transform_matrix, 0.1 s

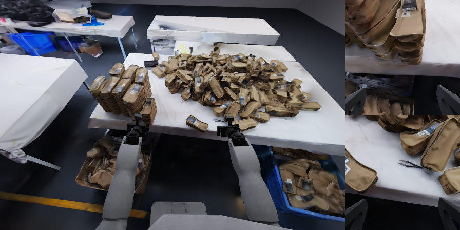R 597 -302 201, 78 -8 -62, 1 -99 14, 89. L 605 286 204, 79 8 -61, -1 -99 -14, 89. Base. Camera 161 59 926, 60 0 -80, 1 -100 0
right matrix: 0.626 0.009 0.780 0.597 0.117 -0.990 -0.083 -0.302 0.771 0.144 -0.620 0.201; gripper: 0.089
left matrix: 0.610 -0.008 0.792 0.605 -0.115 -0.990 0.079 0.286 0.784 -0.139 -0.605 0.204; gripper: 0.089
base: 0.000 0.000 0.000

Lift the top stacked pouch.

right matrix: 0.626 0.009 0.780 0.597 0.118 -0.990 -0.083 -0.302 0.771 0.144 -0.620 0.201
base: 0.010 -0.002 0.007
